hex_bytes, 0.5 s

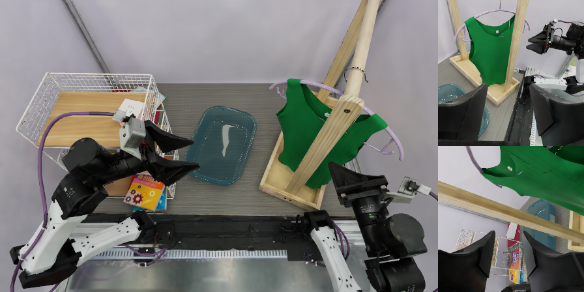R 286 560 255, -6 1 100, 45 89 2, 44. L -75 479 261, 95 -12 28, 26 -14 -95, 62. Camera 955, -2 86 50, 100 2 0

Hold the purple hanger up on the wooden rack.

8CD74589979C8E99BD85570A6DCAAB89D74E84B4C2
